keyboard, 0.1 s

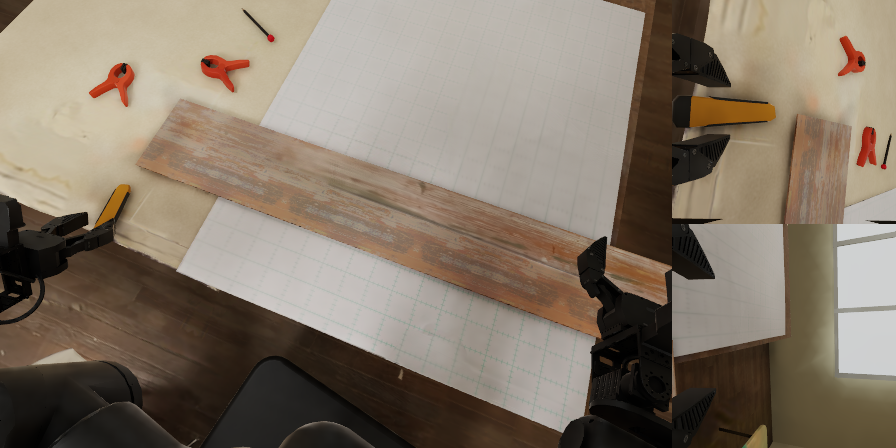R 484 624 220, 41 25 88, 91 1 -42, 108. L -477 756 319, 16 71 69, 97 0 -23, 54. Camera 792, 0 92 39, 100 0 0

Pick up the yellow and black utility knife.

L> f3 w2 x1
